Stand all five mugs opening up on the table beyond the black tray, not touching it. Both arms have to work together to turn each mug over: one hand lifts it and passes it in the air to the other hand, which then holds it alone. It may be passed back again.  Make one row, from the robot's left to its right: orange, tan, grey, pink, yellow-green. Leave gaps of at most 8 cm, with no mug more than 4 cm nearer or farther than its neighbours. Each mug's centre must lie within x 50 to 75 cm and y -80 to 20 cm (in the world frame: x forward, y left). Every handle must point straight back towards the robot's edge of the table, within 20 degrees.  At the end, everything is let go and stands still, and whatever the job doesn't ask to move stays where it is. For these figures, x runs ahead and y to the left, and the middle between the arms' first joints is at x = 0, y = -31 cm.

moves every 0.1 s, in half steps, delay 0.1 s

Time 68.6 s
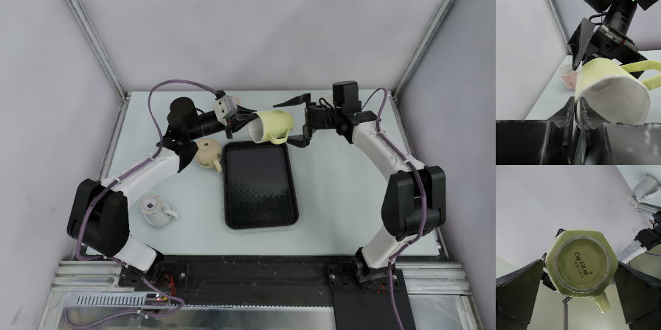C559 R514663383408532524508574433086 L500654385594494532533531411006

R572534525512498492464 L503508511493494502495
R567518501540492488473 L513516530485484508495
R572506489568492481478 L521522548475476513495
R573506482605492473478 L525534574464462525495
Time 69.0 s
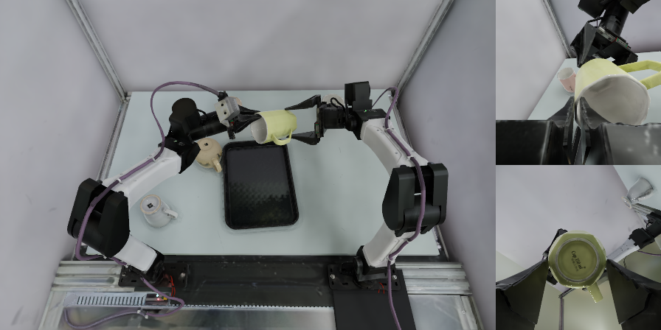C559 R523665384408530524511580441071 L504654383595494530531532410006

R568502467629488468480 L523548596455446532495
R549516463647484460483 L511566601453432544495
R530532470659476452485 L494580608453420555495
R508552483659472446491 L474592598461414567495
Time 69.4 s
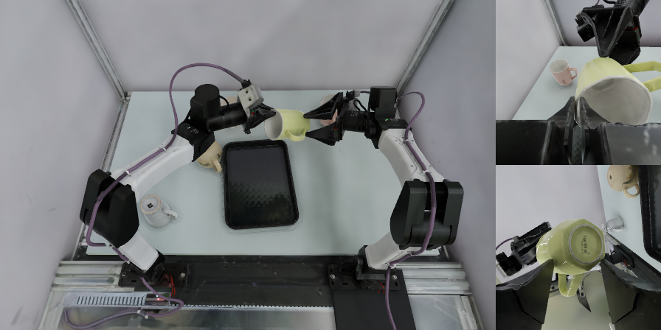C559 R533665379411524539525597496051 L512657392589513544541521411005

R509572508652478445500 L471592560464428576495
R507584528647484444500 L467580516473442581495
R503584538649488443500 L459566492477452582495
R498570538651492443500 L447550482484460577495
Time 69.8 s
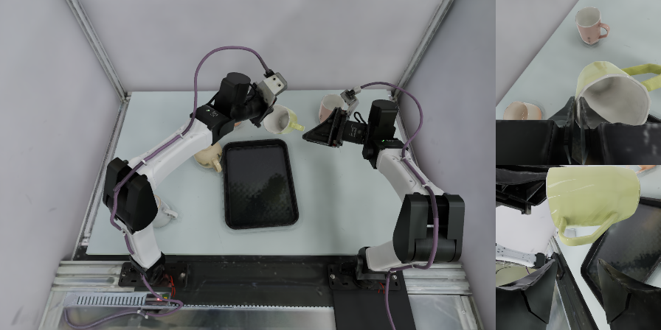C559 R534677378411516542540569560051 L512668399564546562557525422005

R495556539654496442500 L441540479488466573495
R492534530653500444500 L442528483493474558495
R490514523652504448500 L451518486497482545495
R492496515634508456500 L461510489499488531495
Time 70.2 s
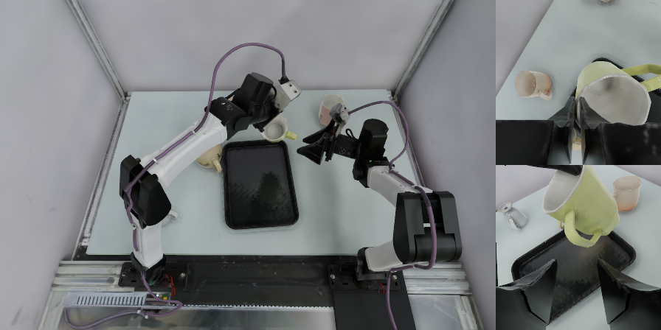C559 R531686378410507542543505590051 L507672397543563565558536427005

R496482510618510464500 L473502494501492523495
R503476511588512474500 L483496498502494515495
R506480514561514483500 L490492499503496511495
R509492517535514488500 L492492500505496510495
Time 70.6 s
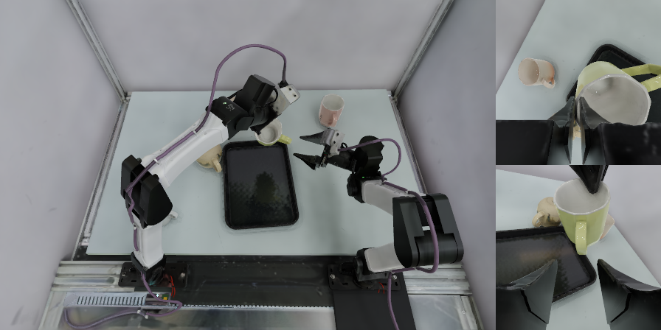C559 R529683377409497541538456581051 L505673396537566565557539428005

R511506518515514492500 L493494499503498508495
R511516518504514496500 L493496499502498507495
R509522517497514497500 L494500500
R509524517493514499500
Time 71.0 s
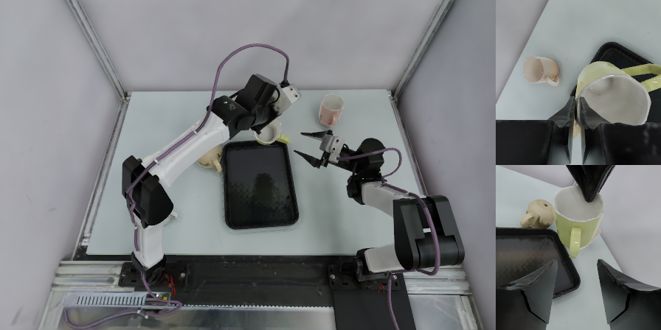C559 R530680378409495542538447576051 L504672396535566566556542429005

R508524515491512498500
R505518512493508499500
R503518508493506499500
R502516504492502500500
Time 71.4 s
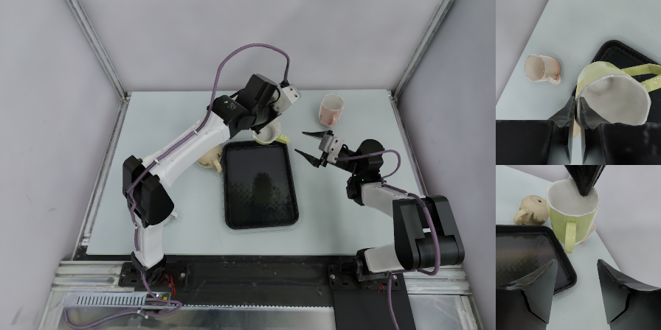C559 R531681379411495546541447574051 L504672396534567566556542429005

R500514503492500500500
R500512500494498500500
R499508499
hold
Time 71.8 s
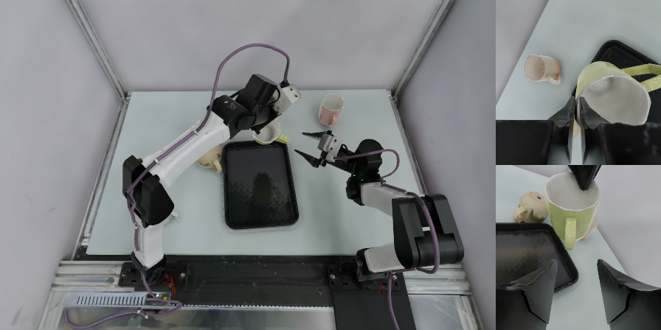C559 R531683380412497547542449575051 L504672396534567566556542429005

hold
hold
hold
hold
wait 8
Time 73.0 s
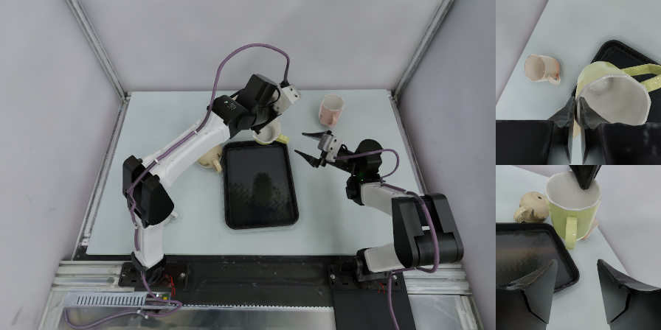C559 R531683380412497547542449575051 L504672396534567566556542429005

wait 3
R499502501
R497504503497500503500
R489512506496498507500
R481518510495496512500
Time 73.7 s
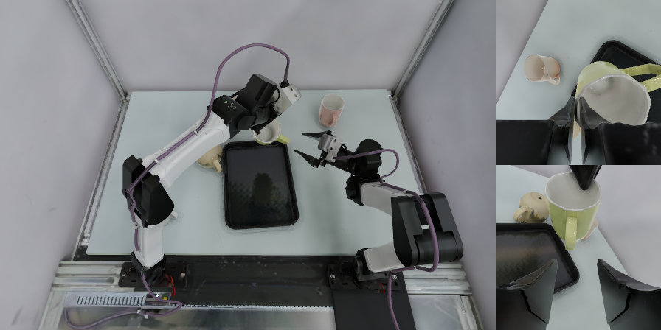C559 R530684380412496547542450576051 L504672396534567566556542429005

R467524519494496513500
R453520525495496514500
R446508533502498513500
R447494547508502510500
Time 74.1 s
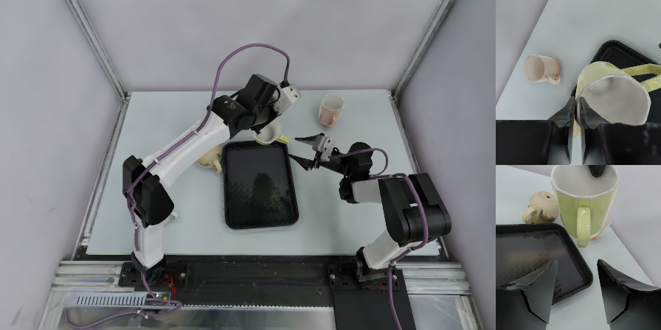C559 R524694381410497542540460582051 L504672396534567566556542429005

R456474552515506508500
R464464551516508506500
R477464541514508505500
R485468532512508505500
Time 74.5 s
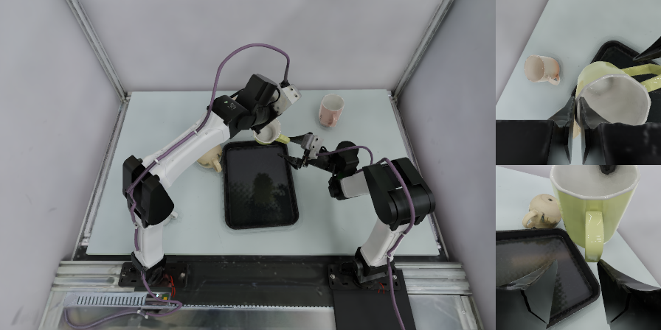C559 R518695385409495542540459582051 L504672396534566566556542429005

R492472527510506504500
R496472523509506502500
R497472521509506502500
R495470520509506502500
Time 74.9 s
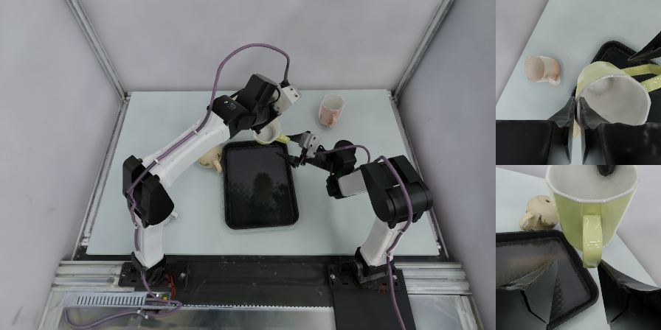C559 R517695386410494543541459581051 L504672396534566566556542429005

R495472520509506502500
R497476516509504502500
R499484510504502501500
R502492504
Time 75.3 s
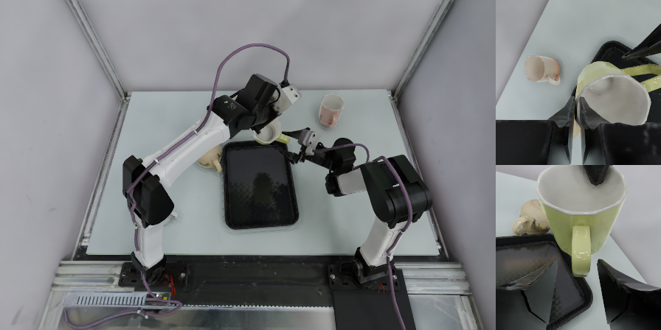C559 R517692389411492544543457579051 L504672396534566566556542429005

R500496503503500500460
R500498500501500499460
R500498500501500499461
R500500500500500500486
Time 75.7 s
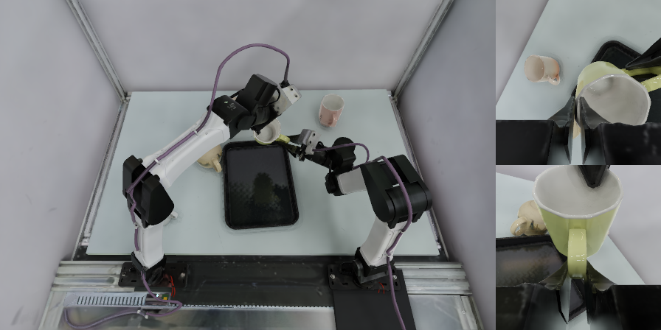C559 R517692389411492544543456579014 L504672396534566566556542429005

R500500500500500500487
R500500500500500500487
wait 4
L500500500500500500531
L500500500500500500531
L499500499500500500527
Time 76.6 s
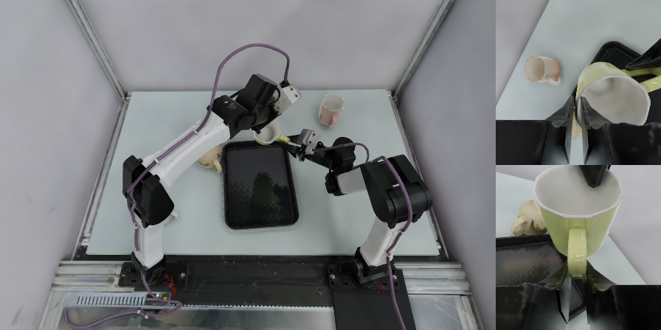C559 R517693389411493544543458580014 L504672396535565567557542429021

R500486500507500501490 L494508492
R500482500511500502490 L492510490495500506500
R500480500511500502490 L492510490495500506500
R500482500511500502490 L492510490495500506500
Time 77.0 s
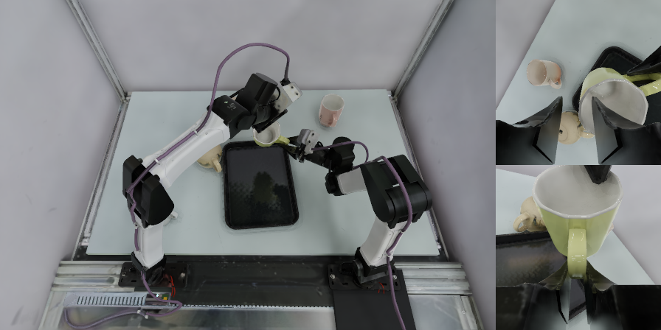C559 R517694389411494545543459581014 L505671397536564568557543430035

R500482500509500502490 L492508490496500504500
R500486500507500501490 L494502489
R500492500 L496486483
R500496500 L497472479
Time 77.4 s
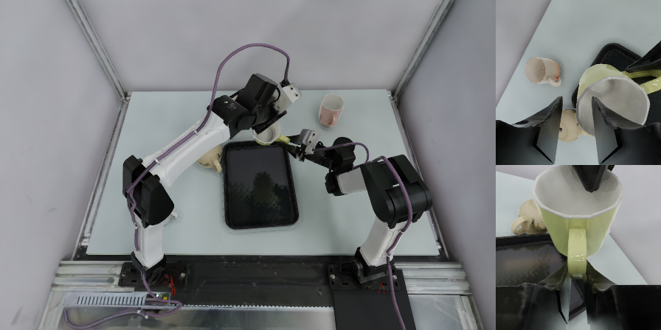C559 R517692389411492544543457579014 L504672396534566567556542429035

L498450469499498499500
L500428465
R504500504500502500490 L485430460495482488500
R510500509497504500490 L469448453486468482500
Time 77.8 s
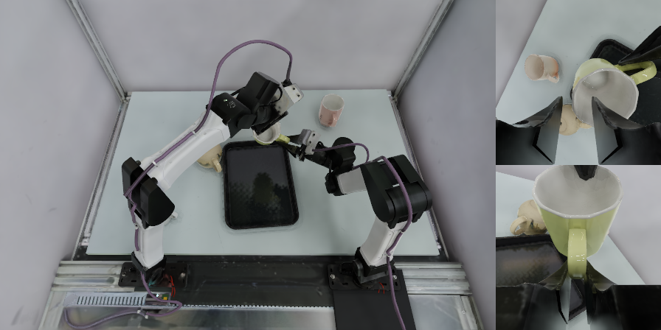C559 R517692389411492544543456579014 L505666392535567566556541428035

R533502532496512499490 L441496449472440472500
R554502554493520499490 L421524447463418464500
R589502583489532498490 L408566450457394458500
R620502606483542498490 L398604454452378457500
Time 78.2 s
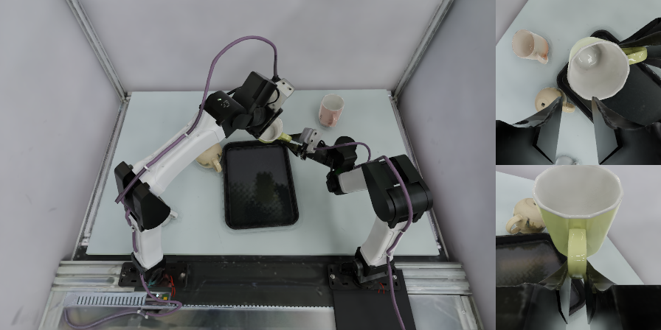C559 R521691393413492549547456576014 L498668384526573563578522442035

R645502611477548498490 L395638470454366461500
R656506608472550501490 L397654480459360468500
R662506592466550505490 L403652488470362476500
R664502581464550508490 L409644493479366484500
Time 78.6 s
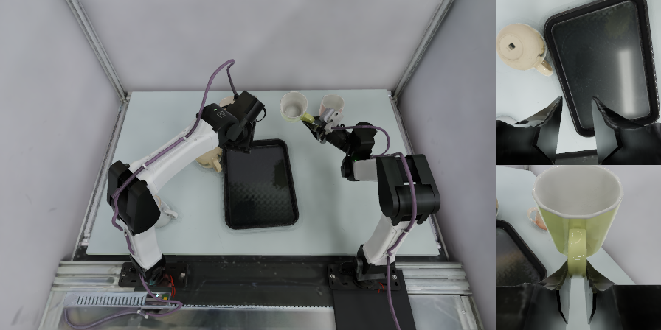C559 R544687410428495569565459564014 L483691378500586551600503495035

R669500566461550513490 L419630500487382491500
R671494555461550519490 L427618507491398498500
R674494543462552525490 L442588507496424502500
R673498538463554529490 L458560508500446506500
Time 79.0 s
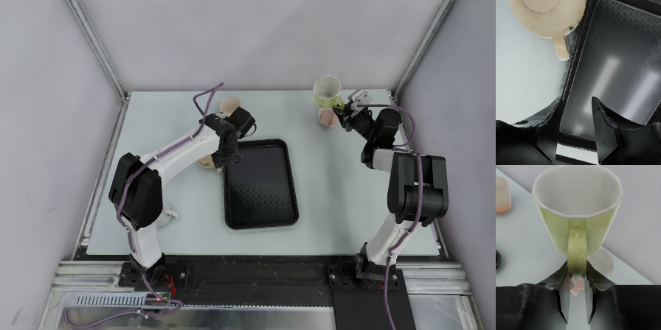C559 R568687419446502584580469551014 L474707377483590540592501539035

R662522535463558532490 L472532510503466506500
R651548536465560536490 L478520510503480506500
R617596541466558534490 L478518507502486507500
R591634542468556536490 L479518505500490508500
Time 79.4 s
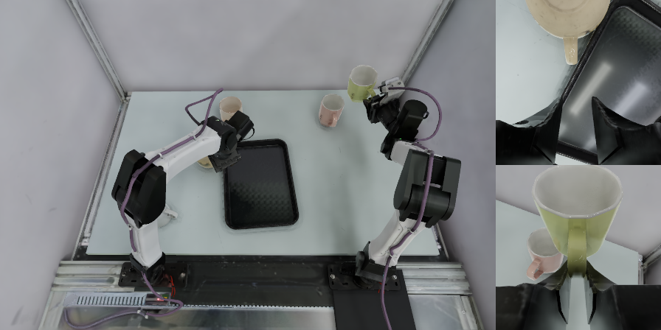C559 R595688426476509597596485525014 L473710377478590538585499552035

R556640534473548530490 L478518504500490508500
R530616530483538522490 L478516504499492510500
R511558523499526513490 L479516503499494510500
R500512521509516508490 L485512502499496507500
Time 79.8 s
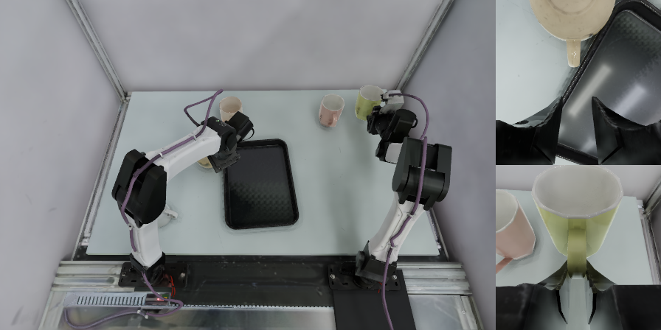C559 R602714428497527596600498504014 L471712378475589537584500555035

R501480517514508505490 L490506499
R502474513513504504490
R500480508510502504490
R499486507507502504490
